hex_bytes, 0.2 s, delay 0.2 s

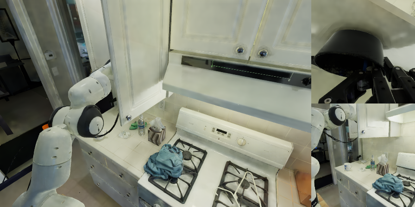R -78 453 1042, 20 77 60, -98 16 12, 9. Camera 956, 0 54 84, 100 0 0

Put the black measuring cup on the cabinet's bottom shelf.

8057FB802800800800852
